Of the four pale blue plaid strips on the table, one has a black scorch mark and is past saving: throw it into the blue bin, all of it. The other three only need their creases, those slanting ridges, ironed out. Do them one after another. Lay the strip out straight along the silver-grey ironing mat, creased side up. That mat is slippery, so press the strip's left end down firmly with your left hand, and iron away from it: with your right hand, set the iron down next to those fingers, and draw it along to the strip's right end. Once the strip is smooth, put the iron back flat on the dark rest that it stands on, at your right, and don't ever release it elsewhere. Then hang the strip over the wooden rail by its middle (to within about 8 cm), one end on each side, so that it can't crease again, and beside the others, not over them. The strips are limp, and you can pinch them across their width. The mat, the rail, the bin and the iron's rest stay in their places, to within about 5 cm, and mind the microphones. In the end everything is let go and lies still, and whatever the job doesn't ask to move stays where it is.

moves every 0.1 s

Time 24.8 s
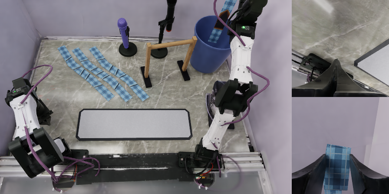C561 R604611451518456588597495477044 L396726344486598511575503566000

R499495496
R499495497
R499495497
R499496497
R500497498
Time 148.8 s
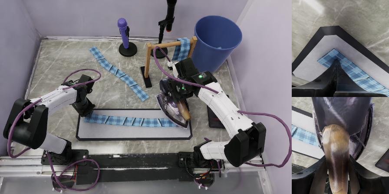C561 R540708365480590539590500544037 L436743360487598514575500566000

R465510492498498495490 L496506494497499502500
R464508496499498495490 L496506493497499502500
R462503499500497496490 L496506493497500502500
R461500501502497497490 L496506494497499502500
R461499502503497497490 L496506494497499502500
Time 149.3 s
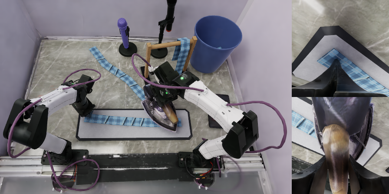C561 R523709360477591534584501555037 L436743360487598514575500566000

R461501500503497497490 L496506494497499502500
R461502500502497496490 L496506493497500502500
R461502501502497497490 L496506493497500502500
R460501502503496497490 L496506494497499502500
R461500501504496497490 L496506493497499502500
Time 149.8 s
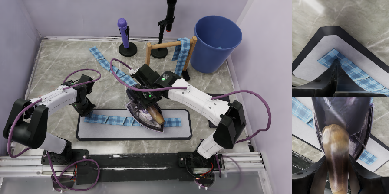C561 R505709357473591531577501564037 L436743360487598514575500566000

R461500500504496497490 L496506494497499502500
R460500500504496497490 L496506493497499502500
R460501500504496497490 L496506493497499502500
R462501500504496496490 L496506493497499502500
R463502499504495496490 L496506493497499502500
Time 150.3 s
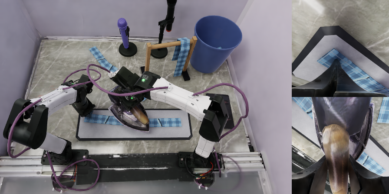C561 R486708355468590529569501573037 L436743360487598514575500566000

R464503499504495496490 L496506494497499502500
R466504498504495496490 L496506494497499502500
R476516498503497494490 L496506493497500502500
R486527499502499493490 L496506494497500502500
R500535501501501491490 L496506493497499502500
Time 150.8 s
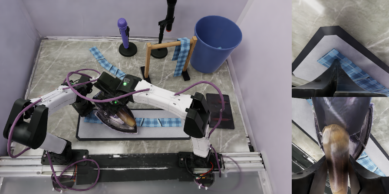C561 R472712351466591525562501579037 L436743360487598514575500566000

R509539503501503490490 L496506494497499502500
R514539504501503490490 L496506493497499502500
R518541503501503490490 L496506493497499502500
R525538503501503489490 L496506493497500502500
R532534502500503488490 L496506493497500502500
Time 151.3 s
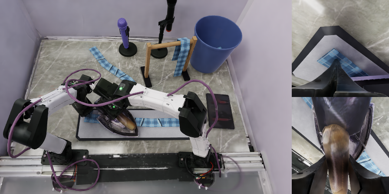C561 R473721350470593523561500579037 L436743360487598514575500566000

R537527502501503488490 L496506494497499502500
R540521501501503487490 L496506494497499502500
R547518500501503486490 L496506493497499502500
R555520499500503484490 L496506493497499502500
R569520497499501484490 L496506493497500502500
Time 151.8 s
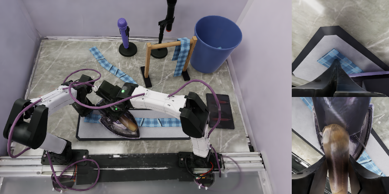C561 R475724350469592524562500579037 L436743360487598514575500566000

R583521495498499483490 L496506494497499502500
R577521495497499482490 L496506493497499502500
R575521494497498481490 L496506494497499502500
R573522492496496482490 L496506493497499502500
R577522489496494484490 L496506493497499502500
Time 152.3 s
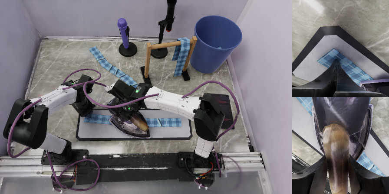C561 R488723350469592524561500579037 L436743360487598514575500566000

R572522488496495484490 L496506494497499502500
R574522488495496483490 L496506494497499502500
R573523487495495484490 L496506493497500502500
R577523485494494485490 L496506494497499502500
R569523485494495484490 L496506493497499502500
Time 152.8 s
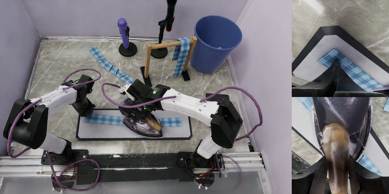C561 R503723350468592523558500582037 L436743360487598514575500566000

R569523485493495484490 L496506494497499502500
R568523484493494485490 L496506493497499502500
R574523482492493487490 L496506493497499502500
R566523482492494487490 L496506494497499502500
R564523481491494487490 L496506494497499502500
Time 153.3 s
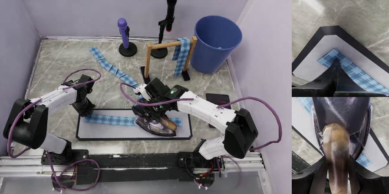C561 R518723350469592522556499583037 L436743360487598514575500566000

R562523479490492489490 L496506494497499502500
R567523478489491491490 L496506493497499502500
R571523476488492491490 L496506493497499502500
R573523475487491490490 L496506494497499502500
R568521473486489491490 L496506493497499502500
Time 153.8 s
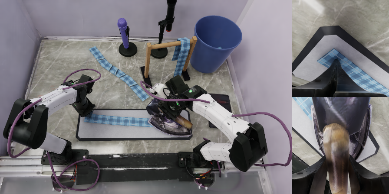C561 R537723351469593521553499585037 L436743360487598514575500566000

R561519471486488494490 L496506493497499502500
R548507477490489500490 L496506493497499502500
R536496484494490507490 L496506493497499502500
R531483488494496508490 L496506494497499502500
R526473492493502508490 L496506494497499502500
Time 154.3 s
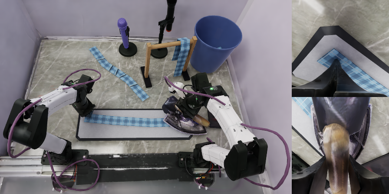C561 R555720352468592522553499584037 L436743360487598514575500566000

R527474497493510506490 L496506493497499502500
R528481502494515505490 L496506493497499502500
R531495503493519505490 L496506493497499502500
R534505502491521504490 L496506494497499502500
R535509503490523504490 L496506493497499502500
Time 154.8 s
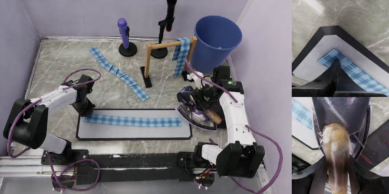C561 R570711358473591533573496569037 L436743360487598514575500566000

R535509506491524505490 L496506493497499502500
R536506510493525504490 L496506494497499502500
R537504514495526504490 L496506493497499502500
R539504518497527503490 L496506493497499502500
R540504520498528503490 L496506493497499502500
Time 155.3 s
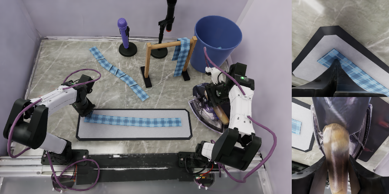C561 R586712362484591537591499542037 L436743360487598514575500566000

R541505520498528503490 L496506494497499502500
R541504520498528503490 L496506494497499502500
R542506520499529503490 L496506493497499502500
R541507519499529502490 L496506493497499502500
R529507514499522502490 L496506493497499502500
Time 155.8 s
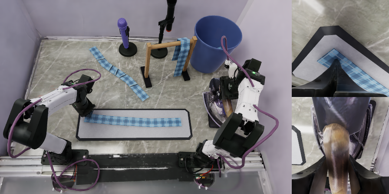C561 R602712370497591541599499510037 L436743360487598514575500566000

R520516510499515502490 L496506493497499502500
R511523506499508502490 L496506494497499502500
R507528503499506503490 L496506494497499502500
R505530501498504503490 L496506493497499502500
R503534497496503504490 L496506493497499502500
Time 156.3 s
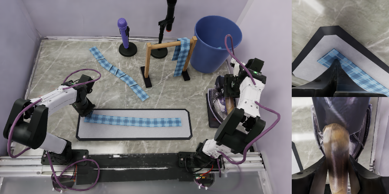C561 R607714373502590544600497501037 L436743360487598514575500566000

R500534495495502504490 L496506494497499502500
R498533494496502504490 L496506494497499502500
R498531494496502504490 L496506493497499502500
R498529494497502504490 L496506494497499502500
R499528495497502503490 L496506493497499502500
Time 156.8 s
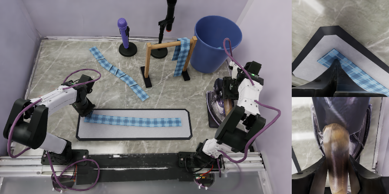C561 R607719373502590543600498500037 L436743360487598514575500566000

R499528495497501503490 L496506493497499502500
R499527495497501503490 L496506493497499502500
R498524494496501504490 L496506493497499502500
R498522493496501504490 L496506493497499502500
R498520493496501504490 L496506494497499502500
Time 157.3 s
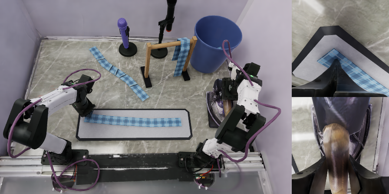C561 R607721374502590543600497500037 L436743360487598514575500566000

R497519493496501504490 L496506494497499502500
R497519493496501504490 L496506493497499502500
R497518493496501503490 L496506493497499502500
R496514493497501503490 L496506493497499502500
R495511491496501503490 L496506493497499502500
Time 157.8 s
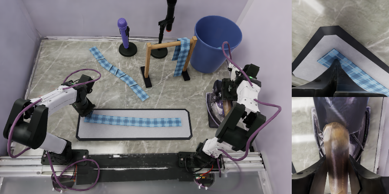C561 R608724375502589545600498500037 L436743360487598514575500566000

R495509489495500503490 L496506494497499502500
R495508488494501503490 L496506493497499502500
R495508488494501503490 L496506493497499502500
R495508488494501503534 L496506493497499502500
R495507488495501503534 L496506493497499502500
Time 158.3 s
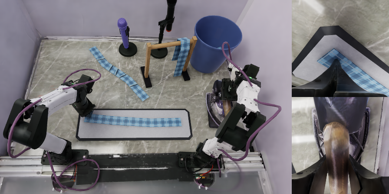C561 R608724375502589545600498499051 L436743360487598514575500566000

R495507488495501503532 L496506493497499502500
R493507490495500503500 L496506494497499502500
R492507491495499503500 L496506493497499502500
R493506493496499502500 L496506493497499502500
R494506495497499502500 L496506493497499502500
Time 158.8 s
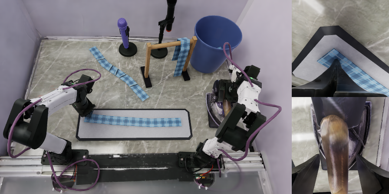C561 R607725372501591542600500498070 L436743360487598514575500566000

R496495497 L496497493497499502500
R499484499 L496488494497499502500
R500461501 L489473490497499502500
R502439505 L483458489497499502500
R493434506504497498500 L473457487
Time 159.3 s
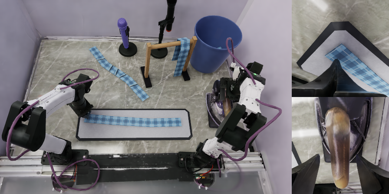C561 R607717372500592540600501498070 L433739358485598511574504567000

R481442500503495499500 L466463486
R464466492501490502500 L461476479
R457482490501487503500 L459484475498503501500
R455491492502485503500 L460489472497504500500
R454497493503484503500 L461491472497505500500
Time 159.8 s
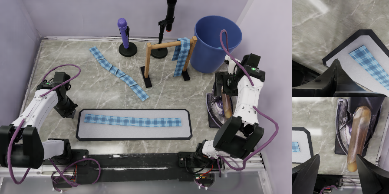C561 R594705370494590543599502511070 L417731353484598512571502571000

R453502492503483504500 L462490474498506499500
R454504493503483504500 L463490475498507499500
R455505494504483504500 L463490475498507499500
R455505496505483504500 L464491476499508499500
R456506498505483504500 L470491479499508499500
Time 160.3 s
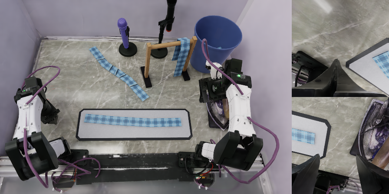C561 R576708364480589541594506533070 L400728344484598510569504572000

R456506501507484503500 L475491483500508499500
R457507503507484503500 L486492491501509499500
R456509504508485504500 L494492497502508499500
R457509505508485504500 L499492502502506500500
R457510505508485505500 L501492503502504500500
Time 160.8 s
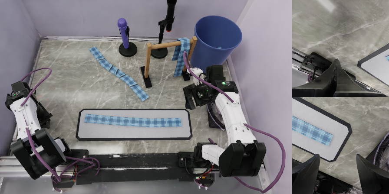C561 R559712361468587537584508553070 L395728340485598509573505568000

R456509506508485505500 L501492503503502500500
R456509506508485505500 L500492503
R455508506509485505500 L500492504
R454508506509485506500 L500493504
R453508506509485506500 L500496503
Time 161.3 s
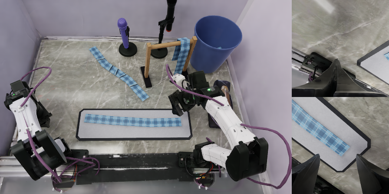C561 R543718358458585532571509570070 L395727341486598512575503567000

R453508506509485506500
R452508506508485506500
R451510506508485506500
R451512506507485506500
R450512505507485507500
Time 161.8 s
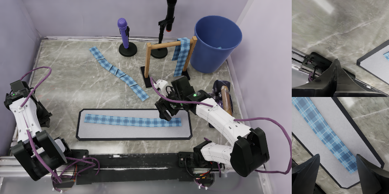C561 R527723355448581526554507584070 L396726341486598512575503566000

R450511505507485507500
R449510505507485507500
R448510504507484507500
R447510504507484508500
R447510503508484508500
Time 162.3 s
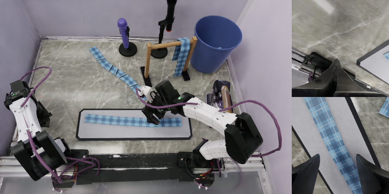C561 R511730352441579517537507593070 L396726341486598512575503566000

R446509503508483508500
R446508503509482508500
R447506504509482509500
R456498508509486509500
R456492511510488510500
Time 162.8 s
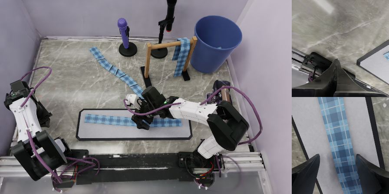C561 R499738348438578507521508598070 L396726341486598512575503566000

R457489512510489510500
R457490511509488509500
R462493509508489508500
R469491509507491508500
R472490509507492508500
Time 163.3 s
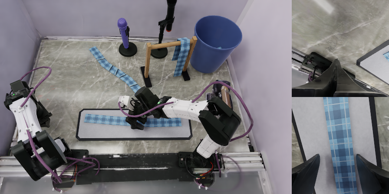C561 R491739348435576504512505599070 L396726341486598512574503567000

R472490509507493508500
R471491509507493507500
R471492509507493507500
R472491509507493507500
R473491509507493507500
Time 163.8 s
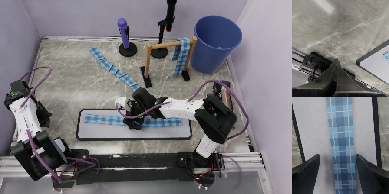C561 R488740348433575502507504600070 L396726341486598512574503567000

R475490509506494507500
R478489509506495506500
R480489509506495506500
R481489509506496506500
R482490509506496506500
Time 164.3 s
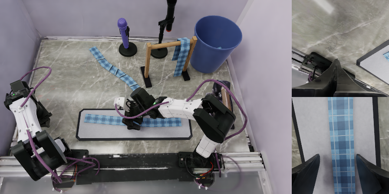C561 R486740348433574501505503600070 L396726341486598512574503567000

R482490509505496506500
R484491508505497505500
R489493506503498504500
R495497502502499502500
hold
